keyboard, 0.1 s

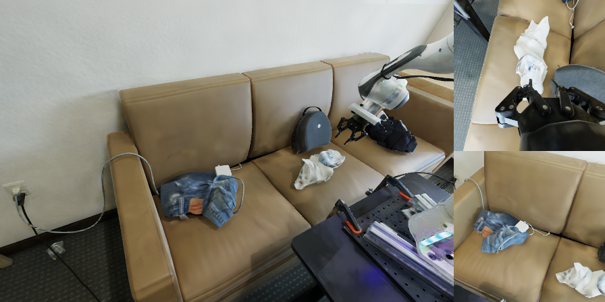R 622 640 838, -41 91 -13, -58 -15 80, 51. Camera 835, 4 67 74, 100 -6 0

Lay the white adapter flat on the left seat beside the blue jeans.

> a15 r1 s4 i1 q2 l1 z3
